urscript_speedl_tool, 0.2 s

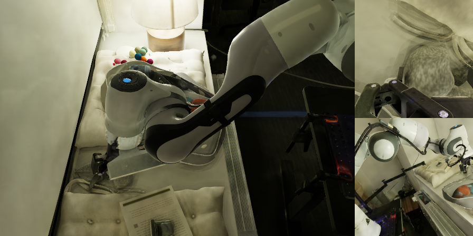R -168 705 357, -23 97 -10, -88 -25 -40, 86. Camera 744, 0 78 62, 100 0 0

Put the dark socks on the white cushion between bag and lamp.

speedl(in_tool([-0.002, -0.001, 0.000, 0.00, 0.00, 0.00]), a=5)
rq_move(2)
